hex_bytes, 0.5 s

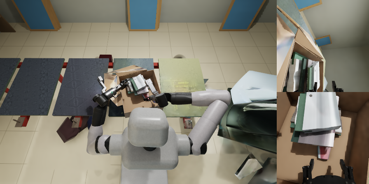R 80 1012 508, -21 85 49, 91 -1 42, 70. L -87 918 589, 66 25 71, 26 -96 10, 40. Camera 1099, -1 88 48, 100 1 0

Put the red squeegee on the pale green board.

7FF7D68AF7BC80189E000800800800800800800718
